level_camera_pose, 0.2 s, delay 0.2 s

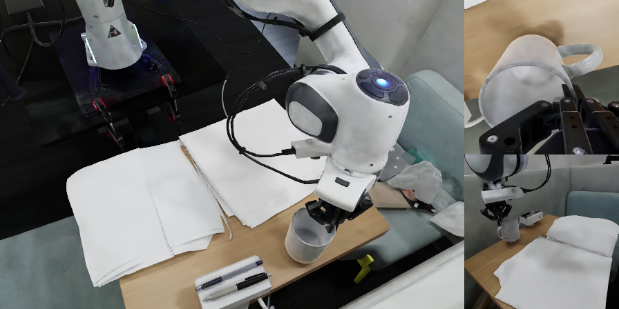R 208 602 278, 3 99 -13, 99 0 17, 6. Camera 717, 0 79 61, 100 0 0
R552651319503599487599500517006

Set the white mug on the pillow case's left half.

R549639332523597512596475513000
